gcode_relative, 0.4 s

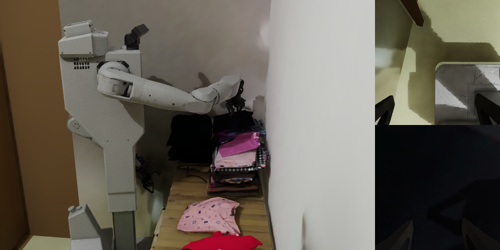R 685 198 292, 3 25 -97, 91 40 14, 54. L 172 242 -208, 37 0 -93, 0 -100 0, 89. Base. Head -16 47. Camera 117 -1966 1026, 12 93 -34, 99 -13 0

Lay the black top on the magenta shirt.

T1 G91 G1 X-0.4 Y1.4 Z-7.5 A0.3 B-0.1 C-0.2 S55.6
